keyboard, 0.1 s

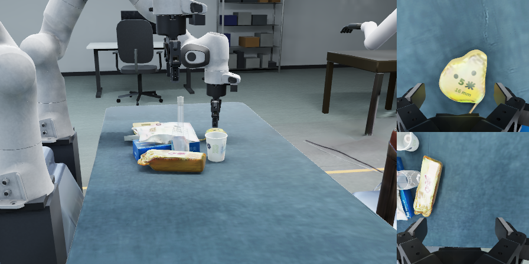R -67 165 986, 1 100 1, 19 1 -98, 85. L 66 409 1399, 0 100 0, -9 0 -100, 85. Camera 477, 0 30 95, 100 0 0

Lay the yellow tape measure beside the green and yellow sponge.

R> r1 s2 L> x1
